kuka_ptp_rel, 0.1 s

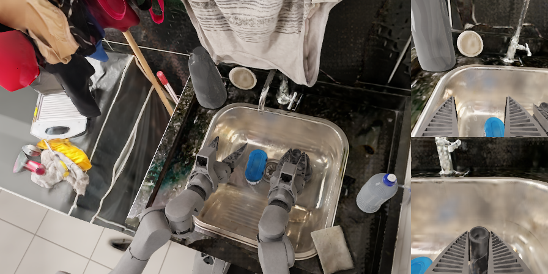R joints -82 -2 -23 -109 9 -32 -27, 590 -79 121, 89 0 -46, -1 -100 -1, 35. L joints 87 14 16 -142 -37 54 42, 530 123 226, 87 -5 -50, -1 -100 8, 91. Camera 167 -145 1197, 33 33 -88, 34 -92 -21

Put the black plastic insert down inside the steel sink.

R: PTP_REL {A1 -0.01, A2 0.05, A3 0.03, A4 0.01, A5 -0.07, A6 -0.01, A7 0.05}
R: GRIP(19.8)
L: GRIP(92.7)
